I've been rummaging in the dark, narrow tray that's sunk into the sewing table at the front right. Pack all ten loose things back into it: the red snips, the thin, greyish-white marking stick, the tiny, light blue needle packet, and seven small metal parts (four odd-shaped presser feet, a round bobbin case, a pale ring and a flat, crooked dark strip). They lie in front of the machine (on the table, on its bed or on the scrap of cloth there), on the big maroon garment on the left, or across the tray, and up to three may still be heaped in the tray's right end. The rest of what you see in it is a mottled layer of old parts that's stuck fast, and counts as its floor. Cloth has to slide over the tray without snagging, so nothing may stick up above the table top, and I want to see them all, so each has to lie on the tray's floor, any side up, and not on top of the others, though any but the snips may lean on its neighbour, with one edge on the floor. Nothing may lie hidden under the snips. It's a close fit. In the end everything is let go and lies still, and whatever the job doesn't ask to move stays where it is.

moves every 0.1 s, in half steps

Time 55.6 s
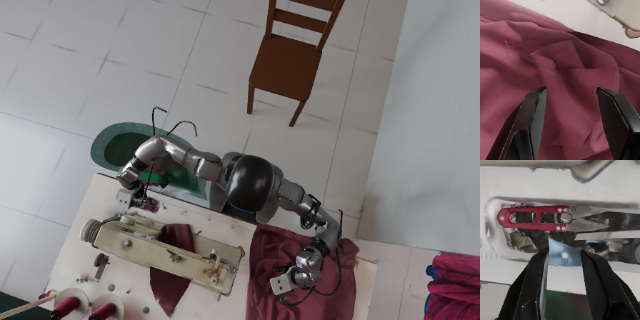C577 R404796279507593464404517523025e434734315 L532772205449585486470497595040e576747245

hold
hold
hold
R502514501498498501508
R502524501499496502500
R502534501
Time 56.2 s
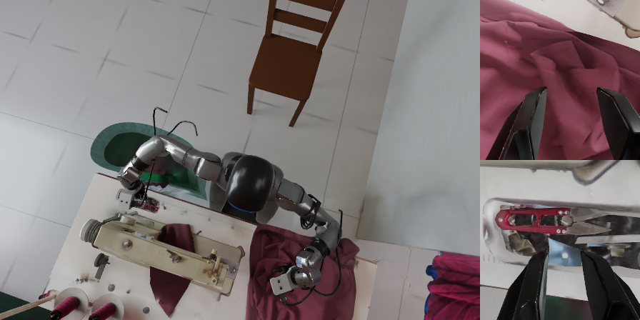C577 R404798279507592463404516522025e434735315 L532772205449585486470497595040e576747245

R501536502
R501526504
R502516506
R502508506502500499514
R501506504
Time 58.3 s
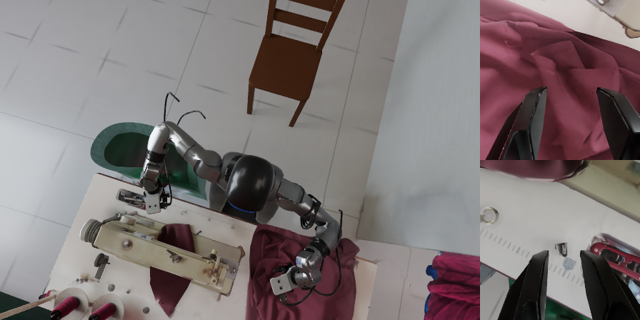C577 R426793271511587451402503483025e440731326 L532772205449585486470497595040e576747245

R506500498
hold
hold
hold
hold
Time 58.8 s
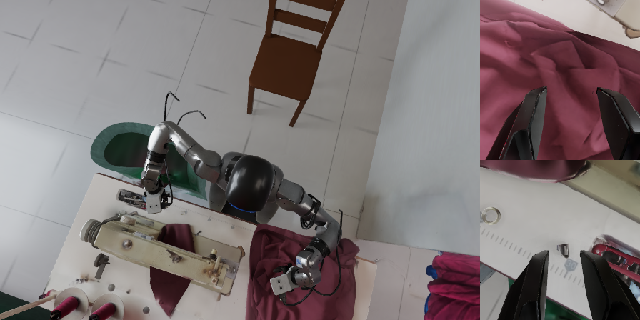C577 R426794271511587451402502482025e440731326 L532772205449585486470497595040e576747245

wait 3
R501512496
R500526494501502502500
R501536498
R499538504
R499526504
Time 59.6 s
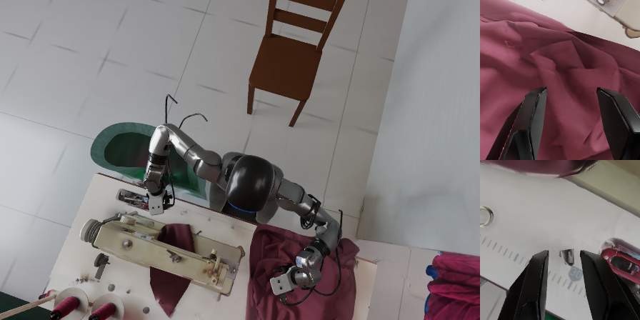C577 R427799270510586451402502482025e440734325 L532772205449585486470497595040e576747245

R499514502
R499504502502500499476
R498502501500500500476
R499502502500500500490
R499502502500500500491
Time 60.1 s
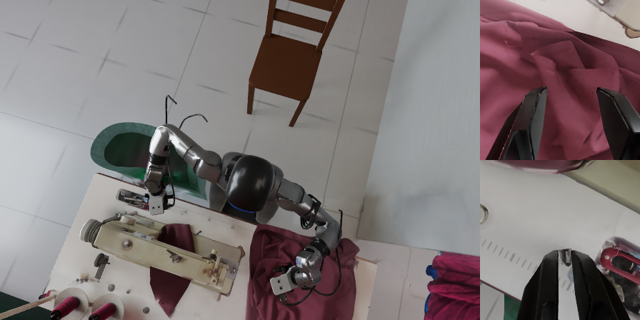C577 R427799270510586451402501482010e440735325 L532772205449585486470497595040e576747245

R499502502502500499491
R501502502502500499491
R497478503502504501491
R493454504501506502491
R468452505498528507491
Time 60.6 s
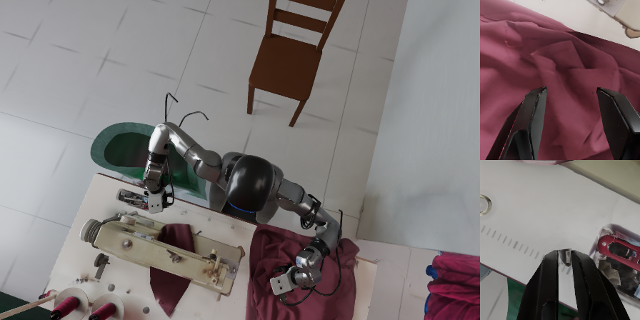C577 R426796272507588453401501486010e440733326 L532772205449585486470497595040e576747245

R440464502492548515491
R428490512495562518491
R427508520499562519491
R440516517502550514491
R453518517503540510491
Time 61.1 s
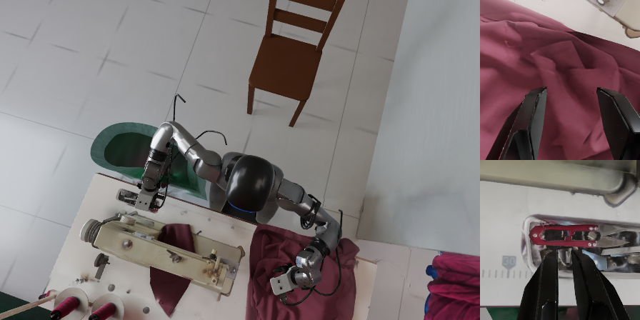C577 R413796274479586454403489524010e442736328 L532772205449585486470497595040e576747245

R475514513503524503491
R490506507502510501491
hold
hold
R499496496
R499496496
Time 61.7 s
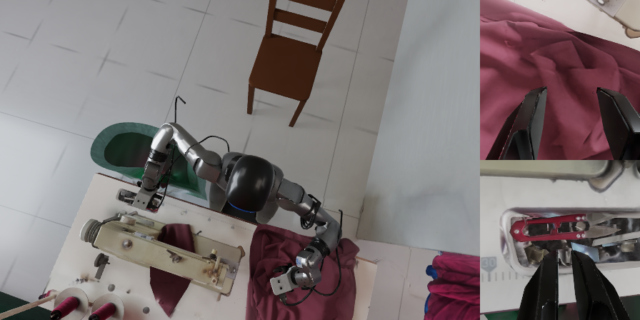C577 R411798276473587458407487533010e442738327 L532772205449585486470497595040e576747245

R498496494
R499496496
R499496496
hold
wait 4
R500512500498502501508
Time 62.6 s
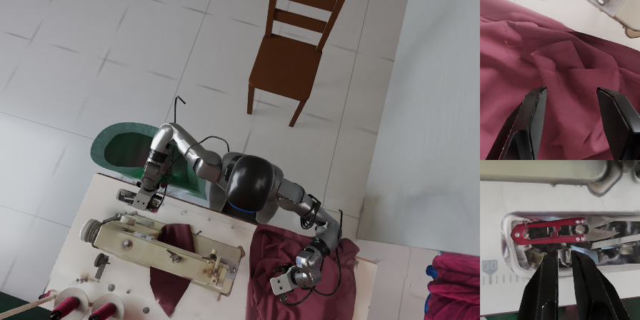C577 R410797275473586458407487533010e442738327 L532772205449585486470497595040e576747245

R499524498496506499500
R500532500
R500536506
R500526506
R501516504
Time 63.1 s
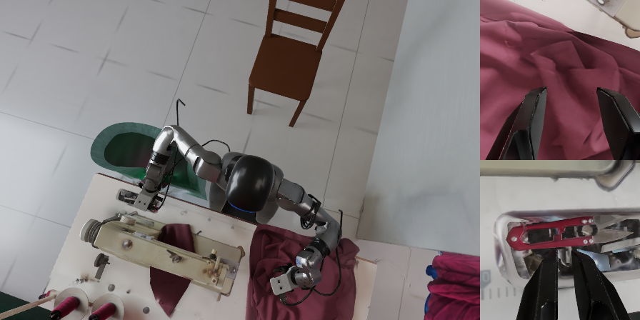C577 R410802275472586456407488536011e443741326 L532772205449585486470497595040e576747245

R501508504502500499514
R501504504
R501504504502500499496
R501504504502500499491
R501504504
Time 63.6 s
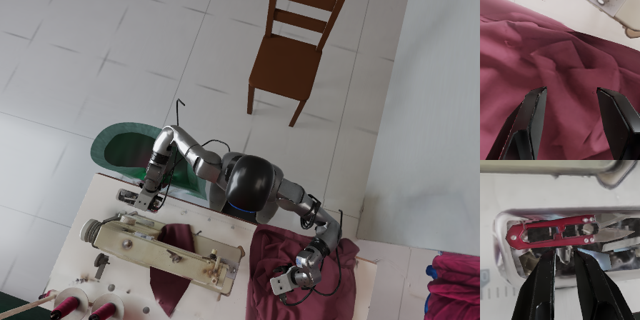C577 R410803275472586457407488536014e443742326 L532772205449585486470497595040e576747245

R501504502
hold
hold
R504468499
R506436498
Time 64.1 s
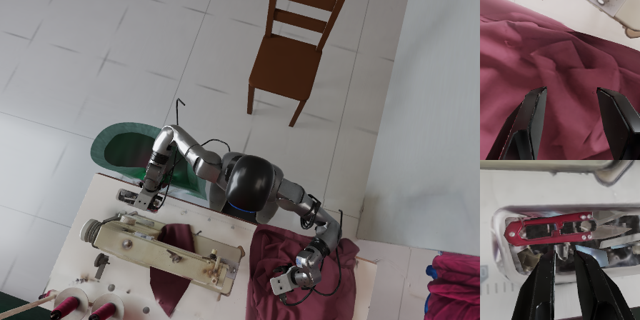C577 R410801276472587459407487536014e443741326 L532772205449585486470497595040e576747245

R551434465493500498500
R591448433484502496500
R625474420483502492507
R634488423486502494507
R640500428490502493500
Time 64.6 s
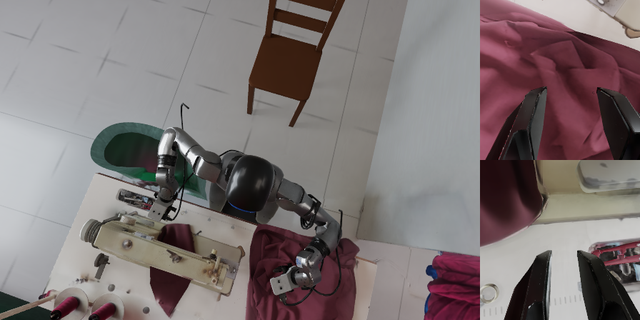C577 R427792263471582451408491539020e443745326 L532772205449585486470497595040e576747245

R643506433491502490500
R642508436493500490500e529600424
R641510438493500491500e549602414
R618512453496498495500
R592512466498498499500
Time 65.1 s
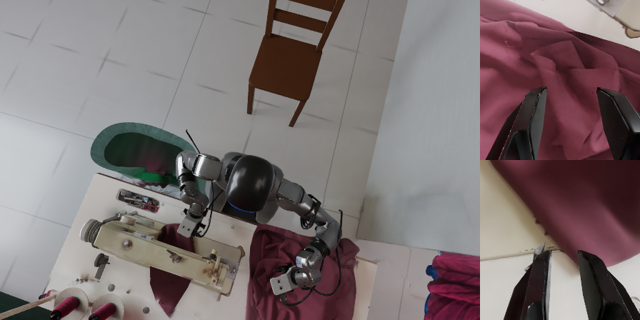C577 R457793246474579444410501543020e451766309 L532772205449585486470497595040e576747245

R551508484
R525504493
R510500499
R510498497
R510498497
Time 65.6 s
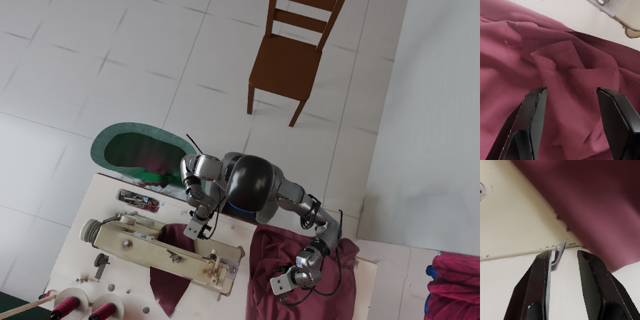C577 R461794245473579444410500543020e454769306 L532772205449585486470497595040e576747245

R510498497
R510496497
R506496498
R503496497
R504498499
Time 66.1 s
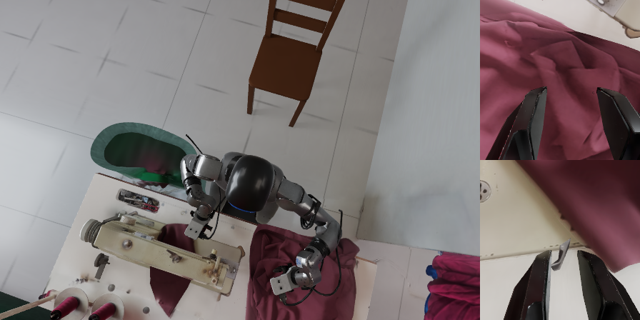C577 R461794244474578444409500542020e454769306 L532772205449585486470497595040e576747245

hold
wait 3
R499512496502496499500
R496526493504492501500
R495536495505492503500
R493536498
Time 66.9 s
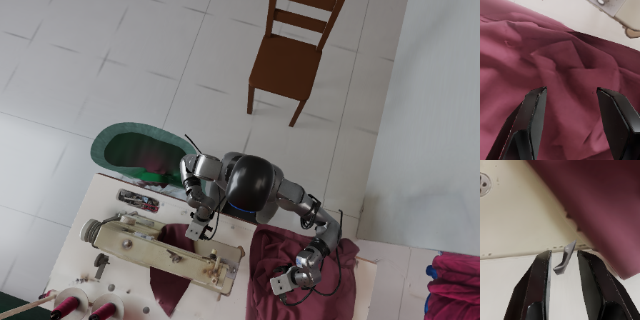C577 R462797243477579444408500539020e454769306 L532772205449585486470497595040e576747245

R494524500
R494512502
R496506501501502502480
R497504503501502502480
R497504503500502500493
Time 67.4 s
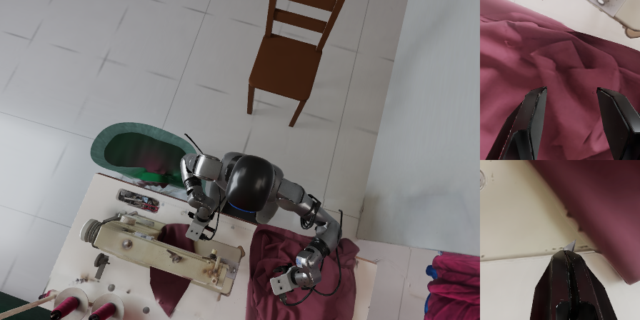C577 R461799243476579443408500539000e454769307 L532772205449585486470497595040e576747245

R497506505
R499504502
R499504502
R488478508502504499500
R480450512502508499500
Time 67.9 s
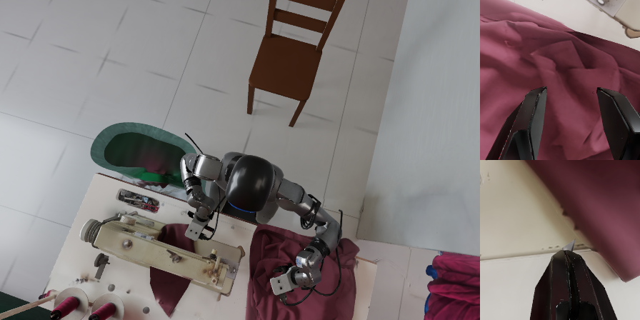C577 R460798244475579445409499540000e454768308 L532772205449585486470497595040e576747245

R439450527496528495500
R405466541493546490500
R375484551491562490500
R372484546485564490500
R364490548485566492500
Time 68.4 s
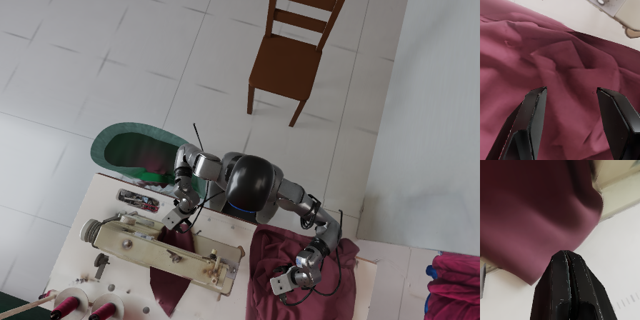C577 R440793254462580454429507570000e452764316 L532772205449585486470497595040e576747245

R361490551485566492500e505490526
R361490553487566491500e498494509
R361492559488568487500
R361494561489566484500
R361492559487566485500
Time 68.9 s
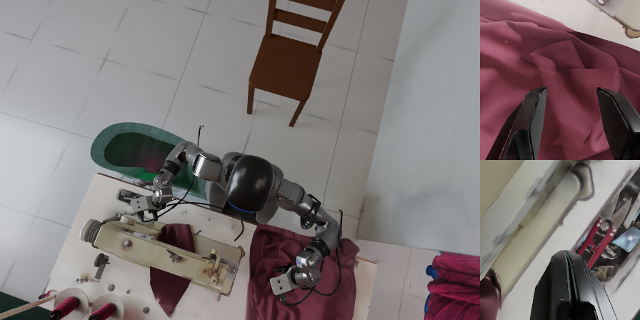C577 R411793264451582470471517594000e450761317 L532772205449585486470497595040e576747245

R367500560487564485500
R370508561486562487500e469496457
R394518552487552491500e479502456
R418526548493540496500
R454520536498524499500
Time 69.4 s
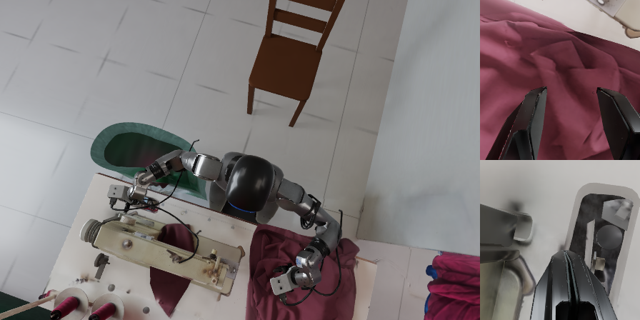C577 R389797273449584482509525596000e444760310 L532772205449585486470497595040e576747245

R474504520499512502500
R485490506497504503500
R488488501
R488490503
R490488501
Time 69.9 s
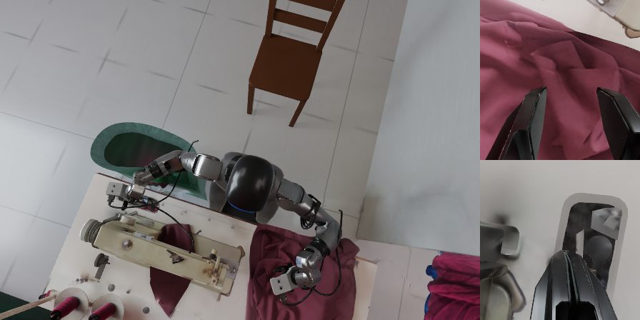C577 R387797275449584483511526596000e444760310 L532772205449585486470497595040e576747245

R492490500
R496494499
hold
hold
hold
R512480499502496501500
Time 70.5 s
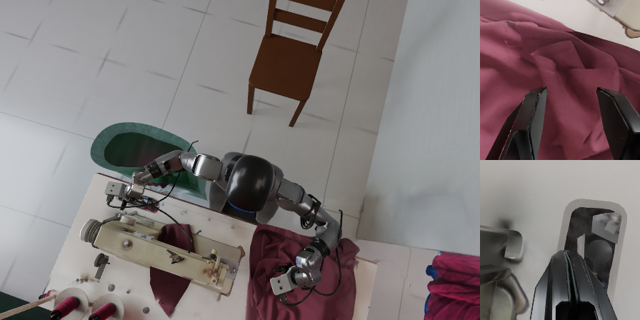C577 R387796275448584484512526596000e444760310 L532772205449585486470497595040e576747245

R526460497504492501500
R569464479506476500500
R605484467508462498500
R625496451508454500520e552544502
R628498439511450501520e549542490
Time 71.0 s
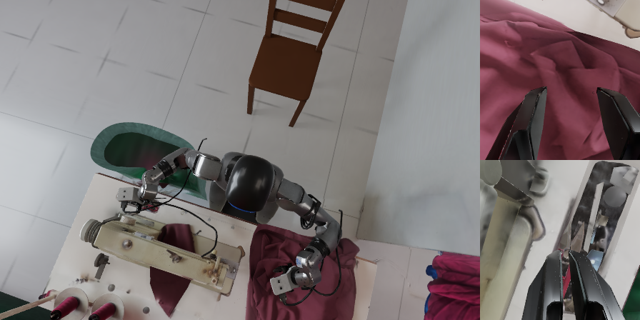C577 R405792269453585477491521597012e450764313 L532772205449585486470497595040e576747245

R627498436511450503514
R626496438514450506500
R632502436511450503500
R632502436511450503500e507506490
R619504444511454503500e473484501
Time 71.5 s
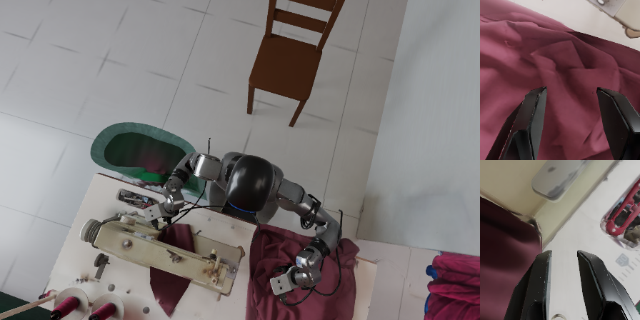C577 R431791256459585468456512589020e454768309 L532772205449585486470497595040e576747245

R611506451509458504500
R599510462508468500500
R591512469505474496500e425442461
R577514479507480494500
R569518487506484492500
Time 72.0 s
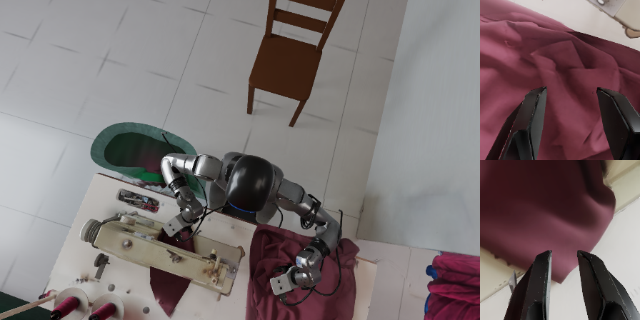C577 R446791248462585463437506577020e440757304 L532772205449585486470497595040e576747245

R560518492507486494500
R555518495507488496500e472460431
R549516497508488498500
R549522503512488497500
R548524507512488497500
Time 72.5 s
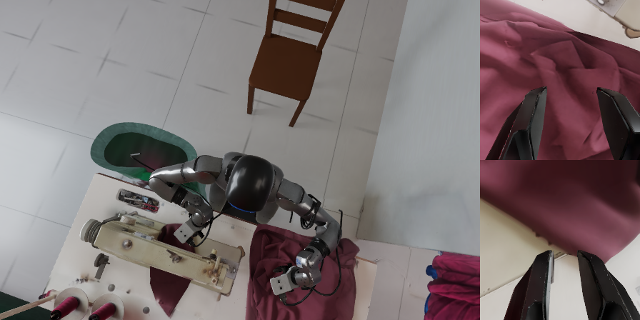C577 R457791243467585459428505569020e434747287 L532772205449585486470497595040e576747245

R541520505510488499500
R525518510510494499500
R511516511508498500500
R505510509
R506504500
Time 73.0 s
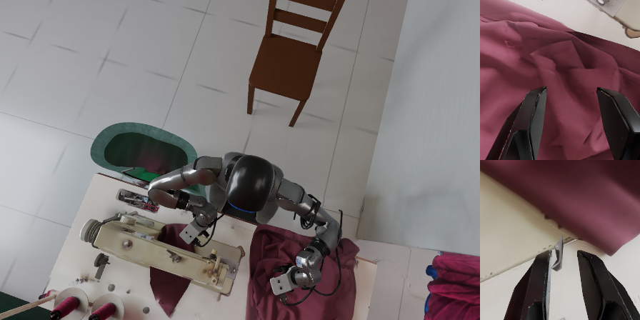C577 R460793244468587462426502567020e434744279 L532772205449585486470497595040e576747245

R506502498
R506502500
hold
hold
hold
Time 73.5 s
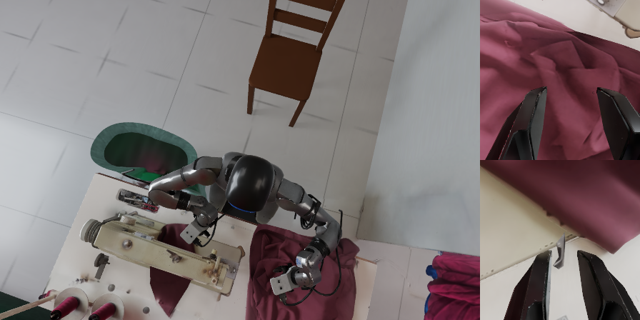C577 R461794244468587462426502567020e435744278 L532772205449585486470497595040e576747245

hold
hold
R501508498500496500500
R501518498
R502524499500494500500
R502518501
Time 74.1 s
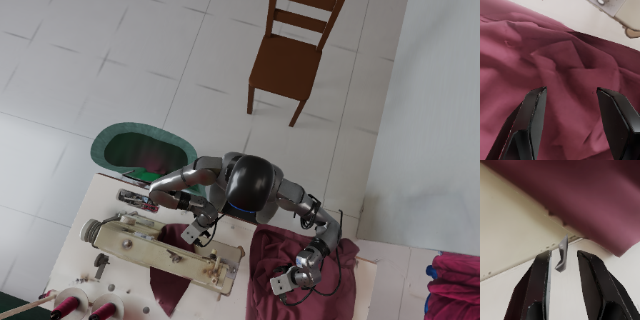C577 R461796244469587461424502565020e435745278 L532772205449585486470497595040e576747245

R501516502
R501518502
R501524502
R501524502
R501518502
